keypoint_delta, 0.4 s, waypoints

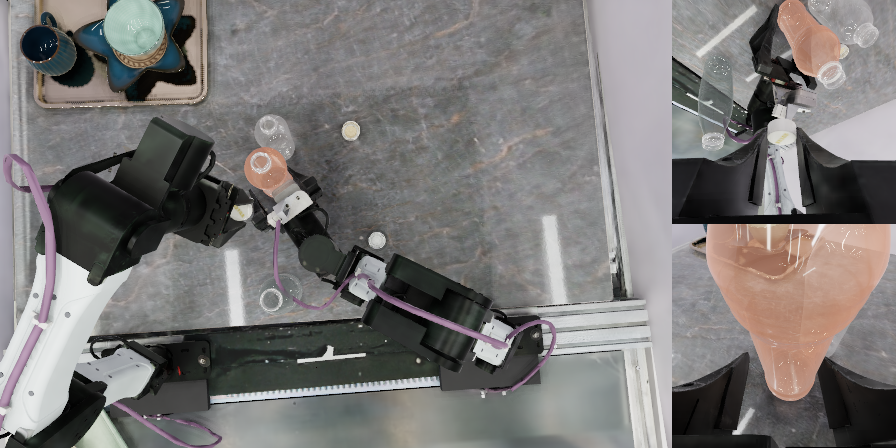R -120 871 131, -59 10 80, 81 1 59, 73. L -138 658 62, 14 97 18, 38 -22 90, 28. Camera 931, -1 100 6, 100 1 0

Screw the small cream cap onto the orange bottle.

R502498506498496500506494504 L500500500490506475511494526
